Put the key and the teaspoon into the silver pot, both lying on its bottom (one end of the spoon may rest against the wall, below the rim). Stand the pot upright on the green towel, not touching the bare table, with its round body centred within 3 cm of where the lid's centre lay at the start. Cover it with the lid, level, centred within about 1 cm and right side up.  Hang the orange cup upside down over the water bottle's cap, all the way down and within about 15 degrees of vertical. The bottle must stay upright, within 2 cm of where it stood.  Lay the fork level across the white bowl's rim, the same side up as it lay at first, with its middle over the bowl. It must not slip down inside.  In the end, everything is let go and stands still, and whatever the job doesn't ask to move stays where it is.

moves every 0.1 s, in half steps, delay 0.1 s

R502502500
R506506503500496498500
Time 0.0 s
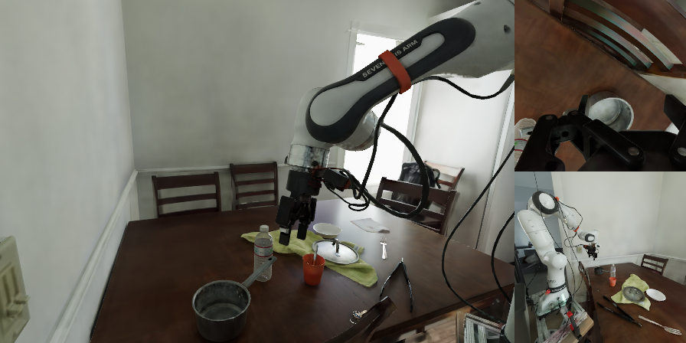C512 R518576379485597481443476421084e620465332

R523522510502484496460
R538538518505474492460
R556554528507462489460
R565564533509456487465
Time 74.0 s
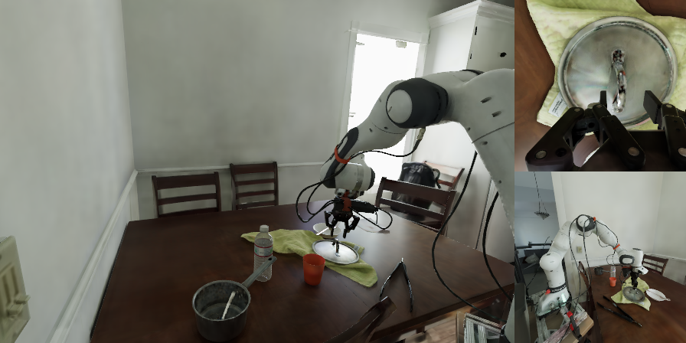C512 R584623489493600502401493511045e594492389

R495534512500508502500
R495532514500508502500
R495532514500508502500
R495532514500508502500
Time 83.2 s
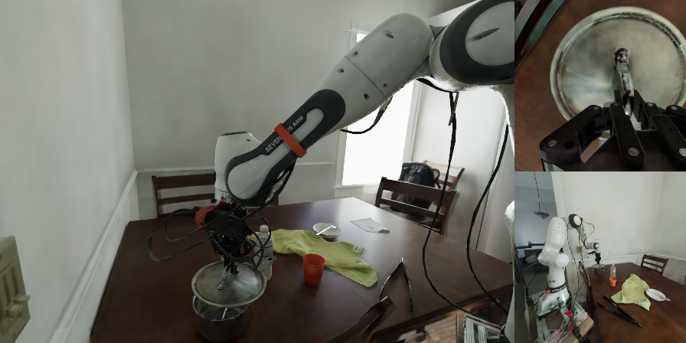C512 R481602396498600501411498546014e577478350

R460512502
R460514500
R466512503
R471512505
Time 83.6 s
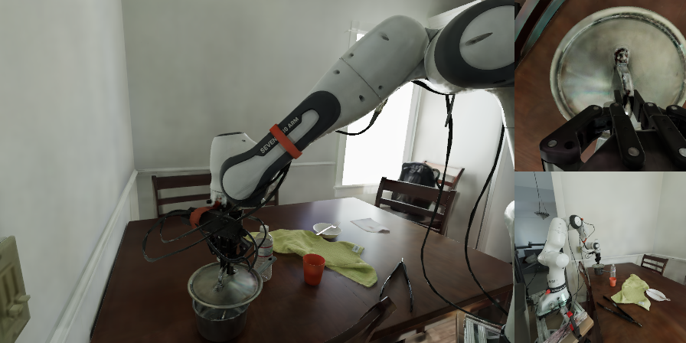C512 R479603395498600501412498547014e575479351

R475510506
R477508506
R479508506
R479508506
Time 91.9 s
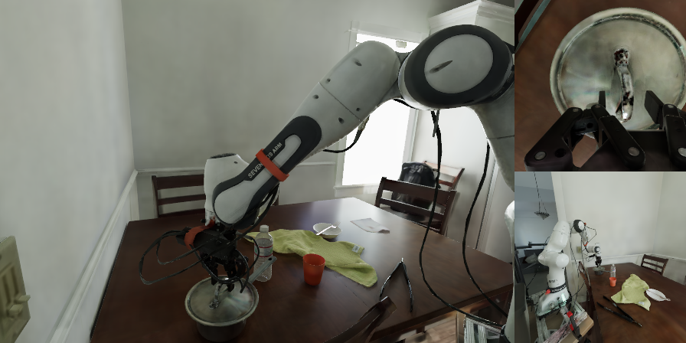C512 R477615396500600500412500548047e568485354

R524448524495506506500
R542462546491512509500
R560484564487514511500
R573506574485516511500
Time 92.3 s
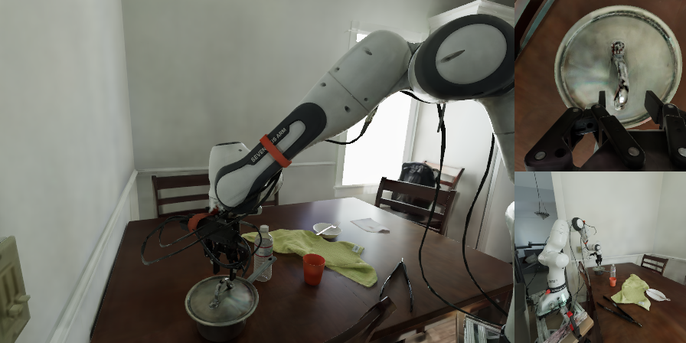C512 R479608399498600497414499551047e572483354

R575518576483516512500
R569522571485518513500
R545516549491512511500
R536514542493510509500
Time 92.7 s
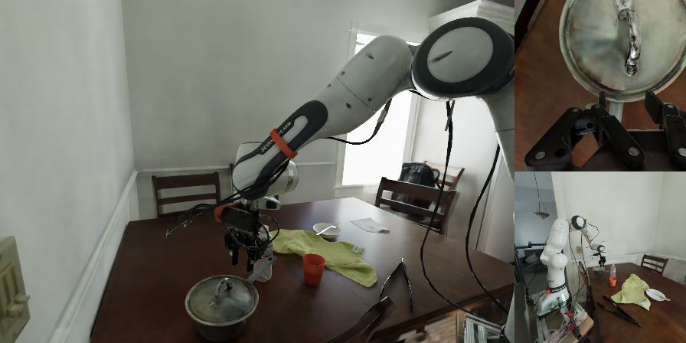C512 R490610411493599488418501558047e576481359

R529512535495510510500
R527512533495510510500
R529512535495510510500
R525512533497508510500
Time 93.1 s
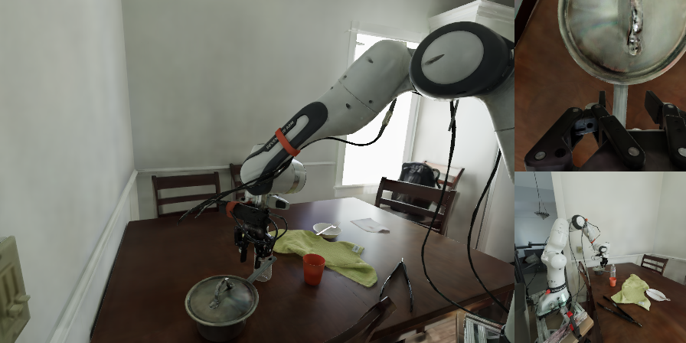C512 R495611416489598484421501562047e578481361

R521512528497508508500
R512510519499506506500
R508510517500504504500
R509512515500504504500
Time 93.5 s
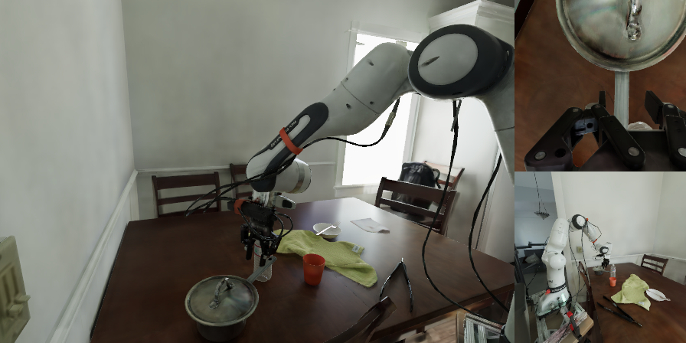C512 R498612419486597481423501564047e579481363

R510512517500504504500
R514514520500506504500
R514514520500506504500
R511514515
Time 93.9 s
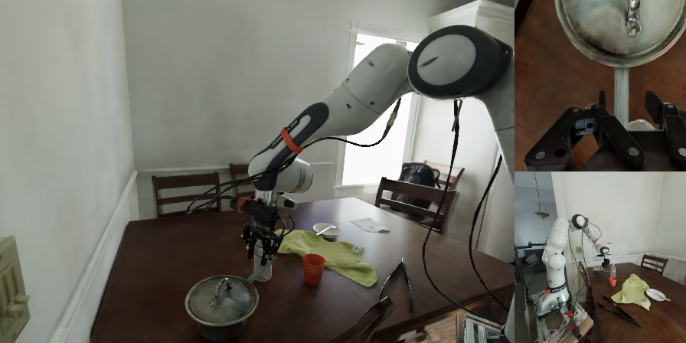C512 R499612421484597481424501565047e580481364

R505512513
R501512508
R501512508
R501512508
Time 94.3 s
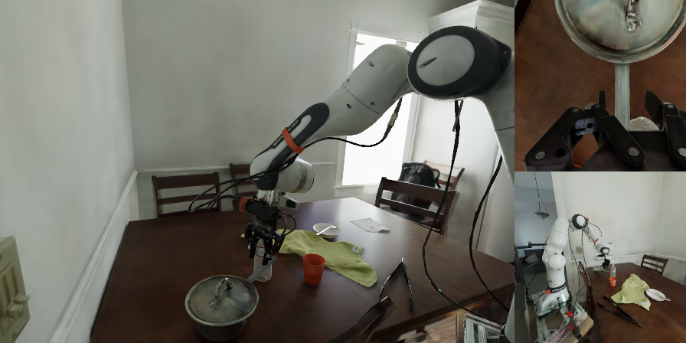C512 R500612422484597480425501566047e580481364

R501512508
R501510508
R501510508
R499508506
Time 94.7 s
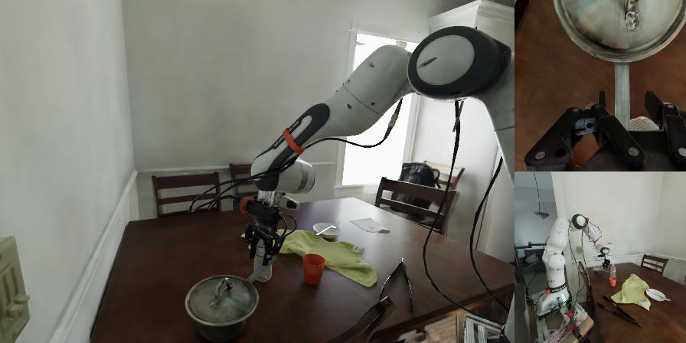C512 R500612422483597480425500566047e581481365

R498506504
R498504502
hold
hold
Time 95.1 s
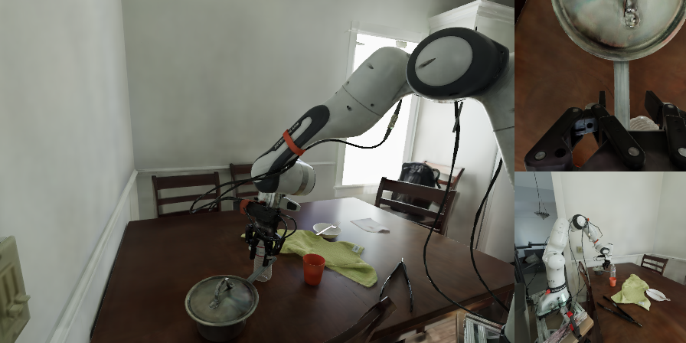C512 R500613422483597481425500567047e580482365

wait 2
R492520495
R487536491
R483548486
R482550484
R481544486
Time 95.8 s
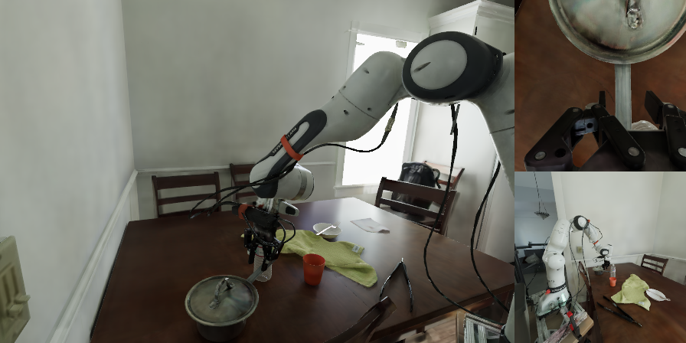C512 R499618421483597481425500566047e579483366

R483530490
R484520494
R482516494
R482514496
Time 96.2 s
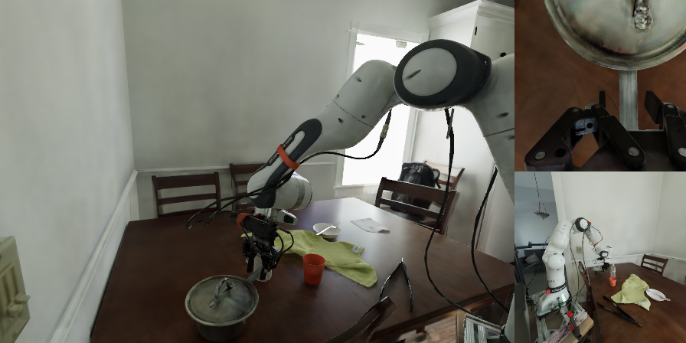C512 R499623419484597481425500566047e576486368

R482516494
R482518494
R482516494
R484512496
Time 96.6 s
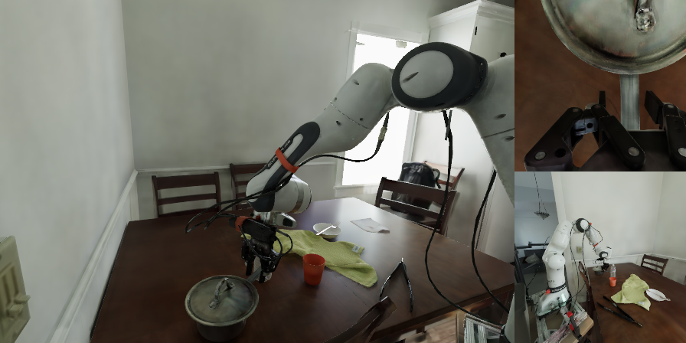C512 R498625419483597481425500566047e575486368

R484506500
R486502501
R488500501
R488500501
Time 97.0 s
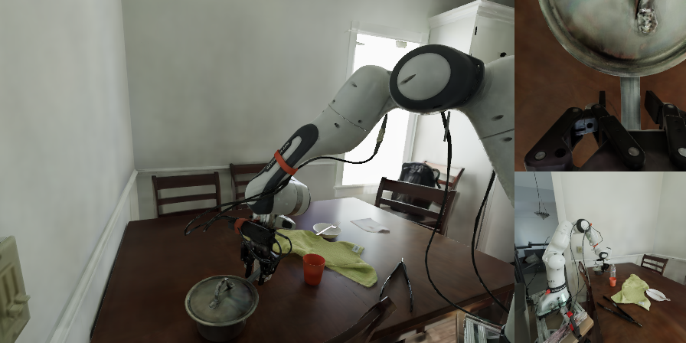C512 R497626418483597481425500566047e575487368

R488500501
R490500501500500500460
R494502501500500500460
R500502502500500500460
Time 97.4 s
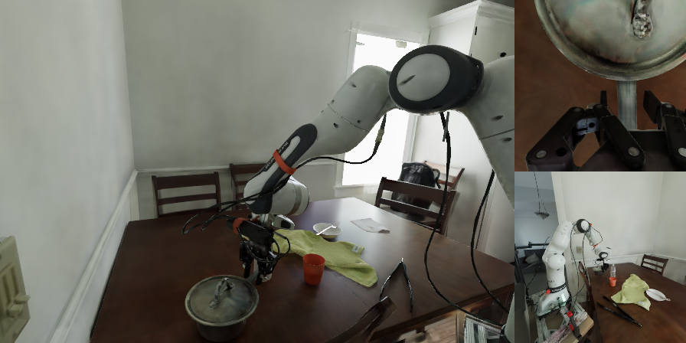C512 R496626418483597481425499566039e574487368

R502502502498500500465
R504500502498500500475
R504500502500500500476
R504500502500500498476
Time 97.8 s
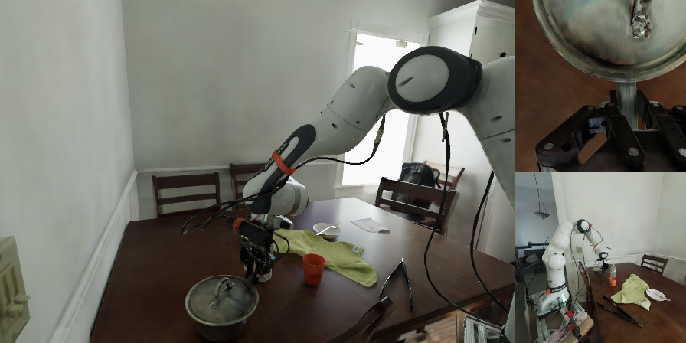C512 R496626418482597481425499566023e574488368

R504500502500500498476
hold
hold
hold
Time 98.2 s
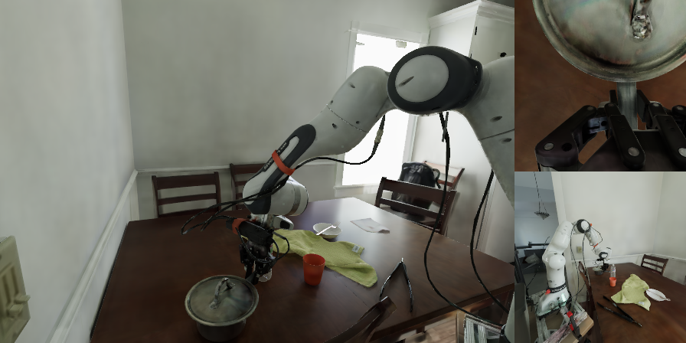C512 R496626418483597481425499566023e574488368

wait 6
R505498494496504504490
R507498491491510509490
R514498483482518520490
R517496476475524530490
R519492470470526537490
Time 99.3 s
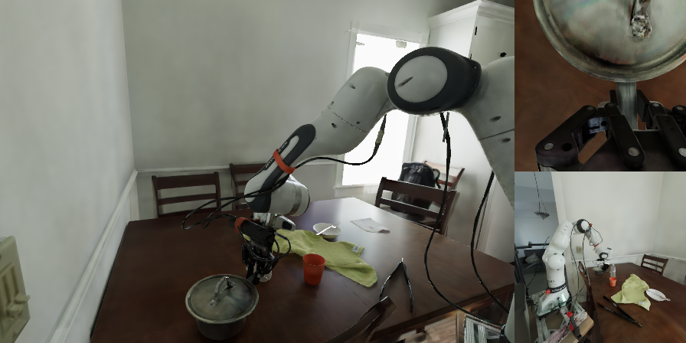C512 R496627418478595478429500570024e575488370

R520490466470526539490
R518486462470524541490
R516484459470522543490
R516484459469520545490
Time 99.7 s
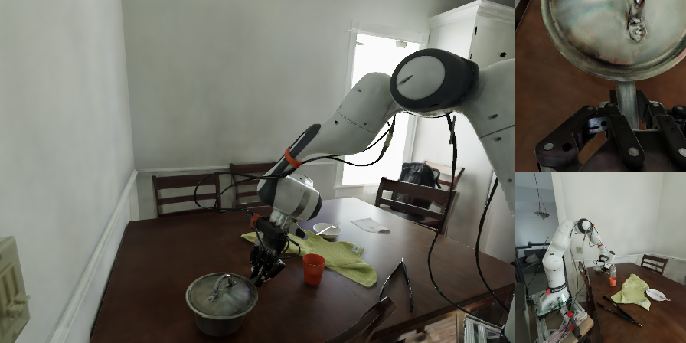C512 R498627416457584468439499580024e581488376

R516486461469518545490
R516490463471514545490
R514492465471514545490
R511494467476512542490
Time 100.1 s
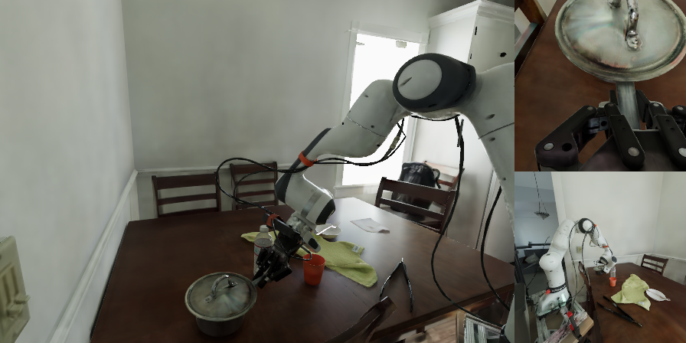C512 R500625414436566461448500585024e587489382

R507494469478510538490
R505478470485506525490
R501458472492504515490
R497414474497502508490
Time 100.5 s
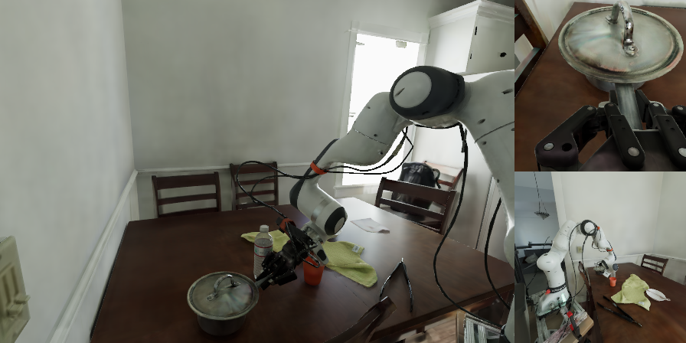C512 R501625413424550458452501588024e591492388

R497372474
R519342474
R523360474
R543354472496504504490
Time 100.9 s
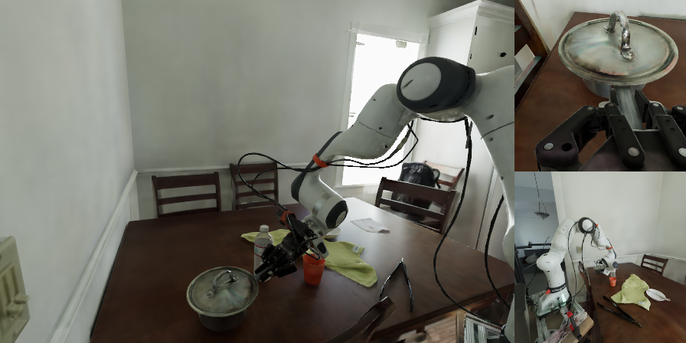C512 R501616413424549459452499587023e593488384

R567382471494506503490
R589406473494506503490
R603424474494506503490
R608436481494508503490
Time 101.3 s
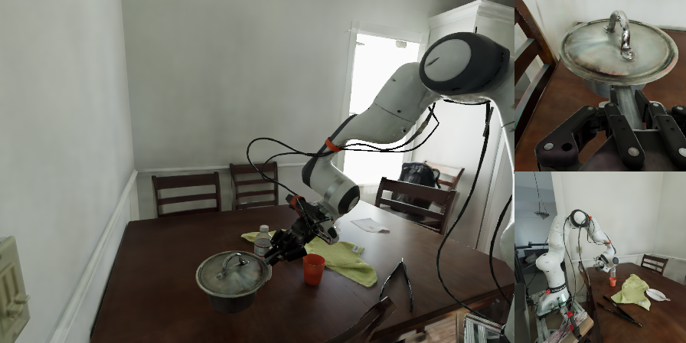C512 R509605414423549460453498588023e599479376

R604438484495508506490
R600440488497506506490
R593440495499506508490
R590442501499506508490
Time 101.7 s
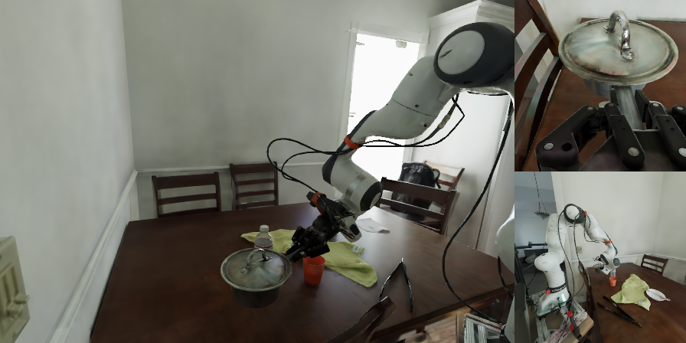C512 R525603415422550461456501590023e605476372

R586442507499506510490
R583446514499506510490
R581448518499506510490
R578448522499504510490
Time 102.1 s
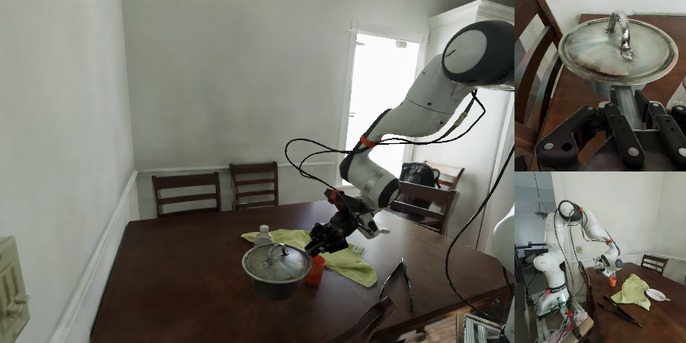C512 R540602420421549464458501591023e609474371

R573450529501504512490
R569448537501504512490
R564450543501504512490
R564454547499504512490
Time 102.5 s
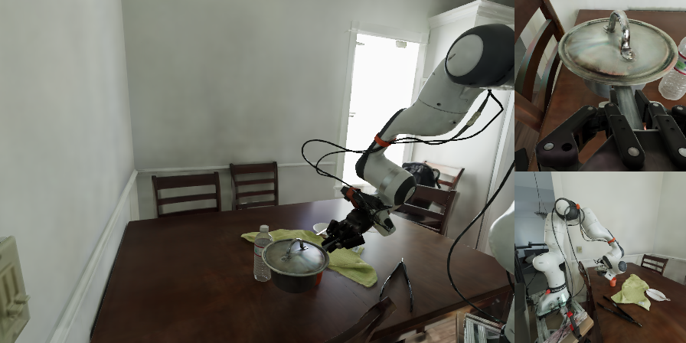C512 R554600426420549466461500592023e613475372

R561460550499504512490
R559464552497504512490
R559468556497504514490
R558468558497504514490
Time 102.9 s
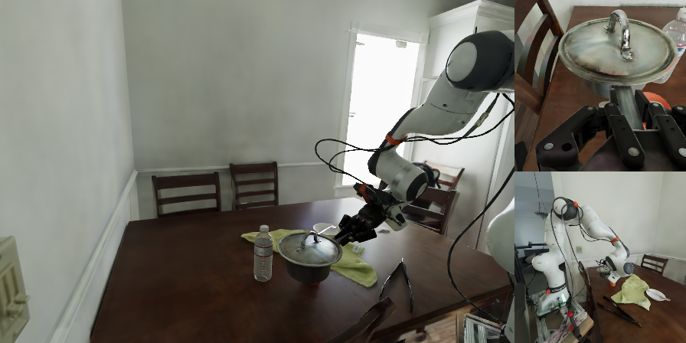C512 R566599434419549469464499593023e617476375

R558468558499502514490
R558466560499502514490
R556466562499502514490
R556464564499502514490
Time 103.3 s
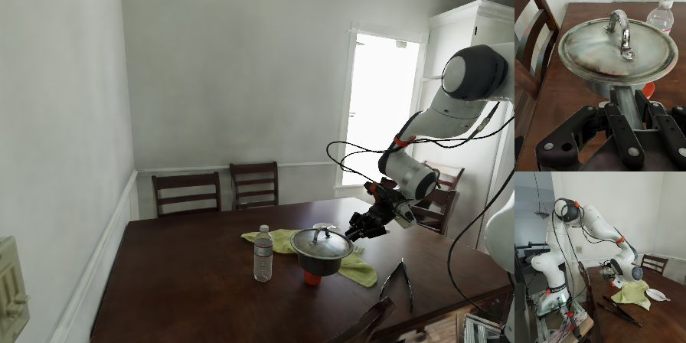C512 R577599443418549471466500594023e620479380

R554466566499502514490
R553466568499504514490
R551466569499504514490
R549468571499504514490
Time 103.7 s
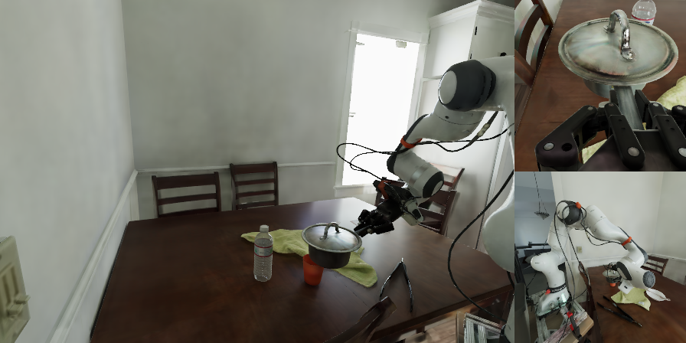C512 R589600452417548473469499595023e624484386

R549468575497502514490
R547468577497502514490
R542468583497504514490
R538470586495504514490
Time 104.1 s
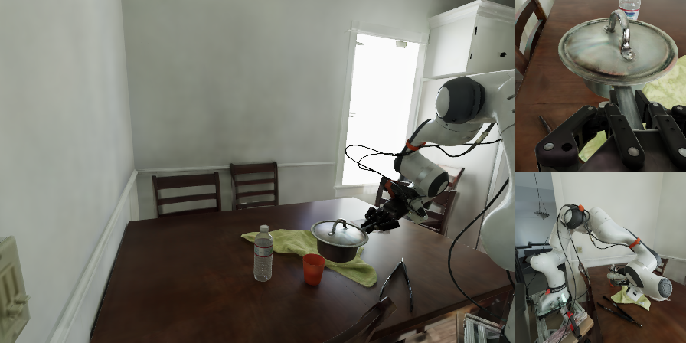C512 R599601463416548475470497595023e628491392

R535470588495506514490
R529472593495506514490
R522474599495506514490
R516474604494506516490
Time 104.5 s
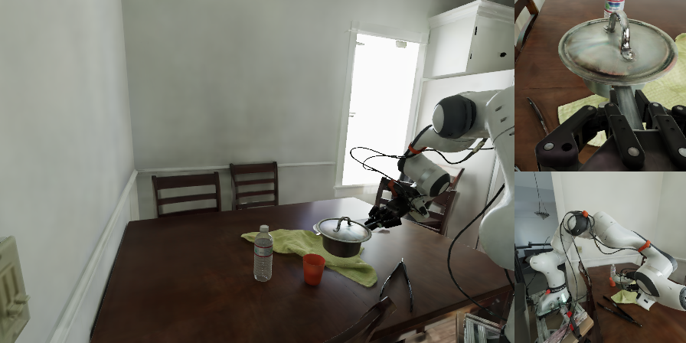C512 R607603474415548477472497596023e632500399

R509480605494506516490
R505486609496508518490
R503490609496508518490
R499502592498508520490
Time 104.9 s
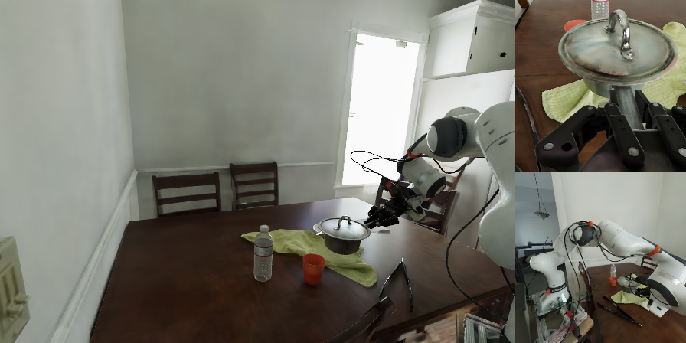C512 R611608486415548477473499596023e636512405

R497512574498506520490
R491496553498506520490
R488494539498506518490
R485484531498506518490
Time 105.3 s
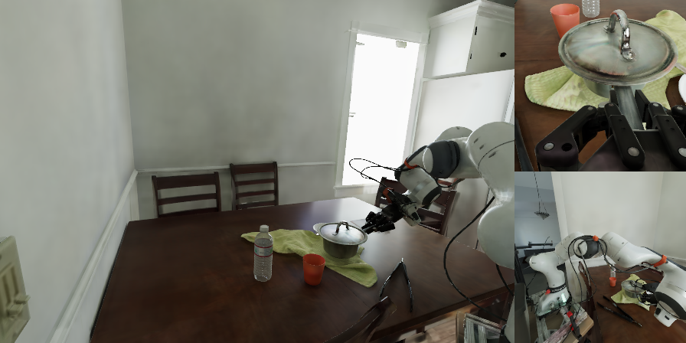C512 R613618493415547478474499597023e638526410

R483478528498506518490
R483486528499508514490
R483492526499508514490
R481494526501508512490
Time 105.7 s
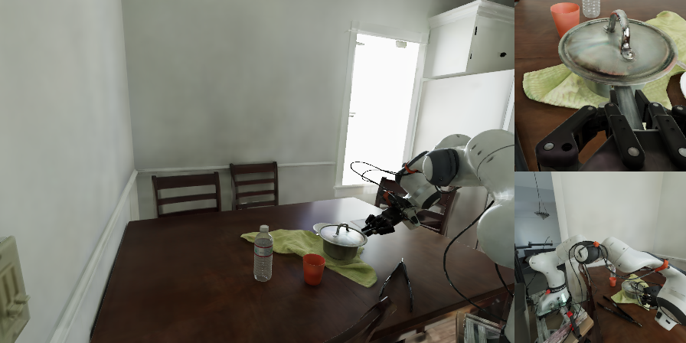C512 R614620494414545477473499596023e640531411

R481496526501508510490
R481498526501508510490
R481494524501508508490
R481496524501508508490
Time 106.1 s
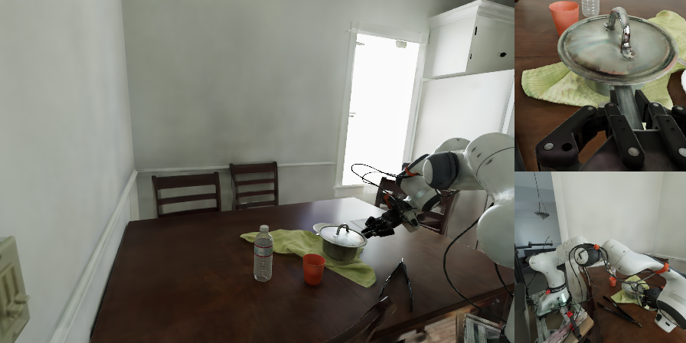C512 R614622494413544477474499596023e641534411

R481498524501506508490
R481500524501506508490
R481500524501508508490
R481500524501508508490
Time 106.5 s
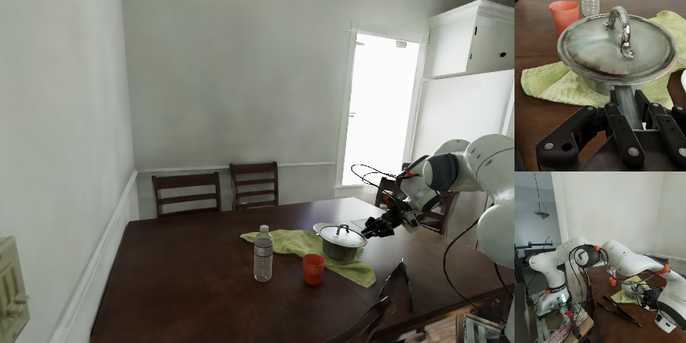C512 R614623494413543477473498596023e641535411

R481498524501508506490
R481498524501508506490
R481498524501508506490
R481498524501508506490
R484498522499508506526
R484498522499508506526
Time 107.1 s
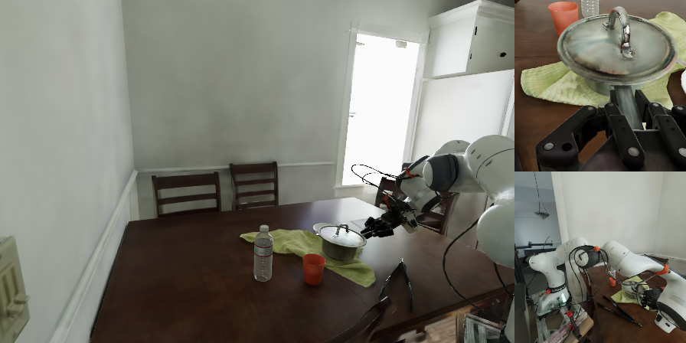C512 R613623494413543477474498596023e641536411

R486498521500508504526
R494500518500506502518
R503498512500504500510
R505496507
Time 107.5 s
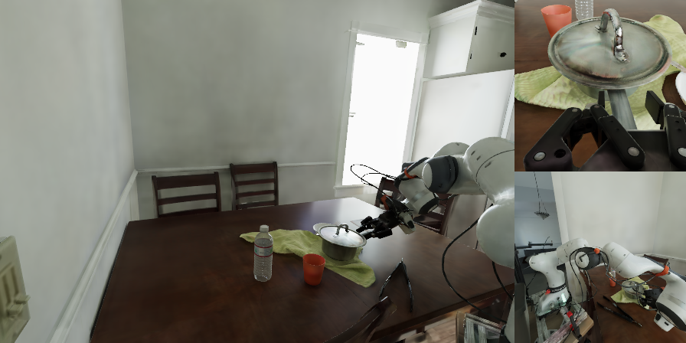C512 R611623497411540479476498597049e641537411

R506498503
R504498500
hold
hold
